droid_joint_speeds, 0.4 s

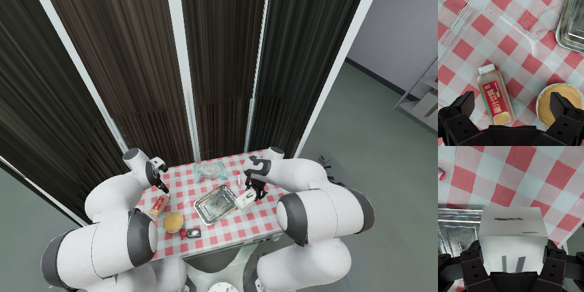R joints 4 -4 -4 -148 23 130 -6, 391 -198 143, -18 30 -94, -83 -55 -2, 57. L joints 9 -12 0 -147 -14 138 18, 442 298 203, 8 -15 -99, -70 -72 5, 85. Camera -117 9 1115, 68 -4 -73, -7 -100 -1

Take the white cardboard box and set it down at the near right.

[-0.04, 0.28, -0.03, 0.01, 0.00, 0.19, -0.36, 0.80, 0.08, 0.15, 0.01, -0.02, 0.24, 0.15, -0.49, 0.00]
